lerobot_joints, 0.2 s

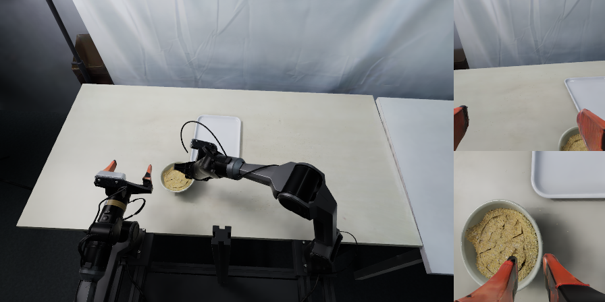R joints 63 111 -76 -9 32 69, 230 116 99, 30 36 -88, 8 -93 -35, 27. L joints -4 1 0 1 15 3, 184 294 199, 98 -1 -18, -3 -100 -9, 100. Camera -195 -21 931, 53 3 -85, 7 -100 1
{"right_j1.pos": 63.0, "right_j2.pos": 111.0, "right_j3.pos": -76.3, "right_j4.pos": -9.1, "right_j5.pos": 32.3, "right_j6.pos": 68.6, "right_grip.pos": 27, "left_j1.pos": -3.5, "left_j2.pos": 0.9, "left_j3.pos": 0.0, "left_j4.pos": 1.0, "left_j5.pos": 15.0, "left_j6.pos": 3.2, "left_grip.pos": 100}

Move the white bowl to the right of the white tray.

{"right_j1.pos": 61.7, "right_j2.pos": 115.8, "right_j3.pos": -74.8, "right_j4.pos": -9.8, "right_j5.pos": 24.8, "right_j6.pos": 69.2, "right_grip.pos": 26, "left_j1.pos": -3.5, "left_j2.pos": 0.9, "left_j3.pos": 0.0, "left_j4.pos": 1.0, "left_j5.pos": 15.0, "left_j6.pos": 3.2, "left_grip.pos": 100}
